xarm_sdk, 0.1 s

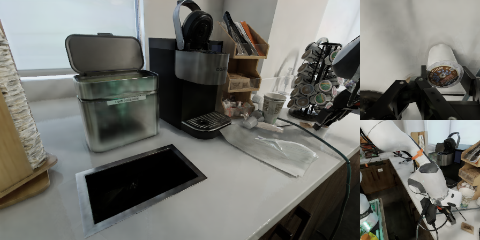R 457 -321 43, 33 -10 -94, 25 97 -2, 49. Camera 276 484 329, 74 -53 -42, -56 -82 4
arm.set_servo_cartesian([457.0, -320.5, 42.9, -178.9, 19.9, 165.8])
arm.set_gripper_position(470)

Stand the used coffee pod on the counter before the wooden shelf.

arm.set_servo_cartesian([454.7, -319.3, 39.7, -179.0, 19.5, 165.7])
arm.set_gripper_position(681)
